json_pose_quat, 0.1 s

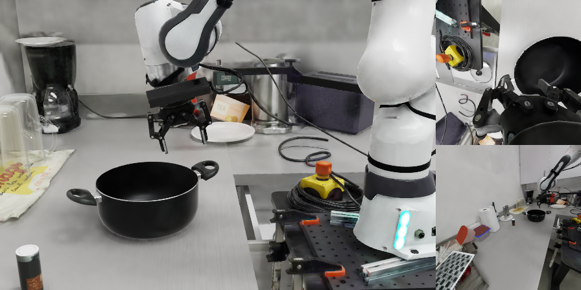R 402 -251 181, -20 -4 -98, 97 13 -20, 88. Camera 392 891 577, -5 -95 -32, -100 6 0
{"arm": {"position": [0.402, -0.251, 0.181], "rotation": [0.061, -0.656, -0.748, 0.080], "gripper": 0.088}}

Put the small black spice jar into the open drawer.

{"arm": {"position": [0.438, -0.222, 0.179], "rotation": [0.080, -0.628, -0.772, 0.061]}}
